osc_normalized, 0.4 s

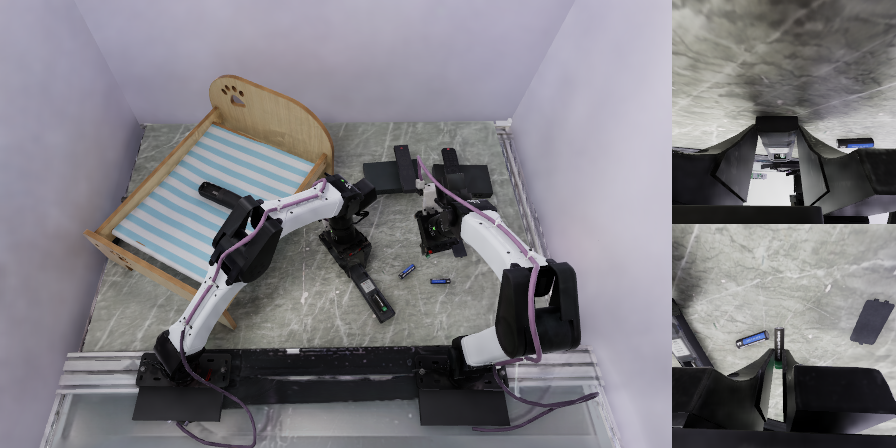R 279 -247 72, 34 17 -93, 28 -96 -7, 9. L 254 -73 17, -19 -13 -97, 52 -85 1, 41. Camera -168 -15 958, 50 -1 -86, 1 -100 2

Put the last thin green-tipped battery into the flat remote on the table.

[-0.187, 0.206, 0.004, -0.027, 0.066, 0.080, 1.00, 0.000, 0.000, 0.000, 0.000, 0.000, 0.000, 1.00]
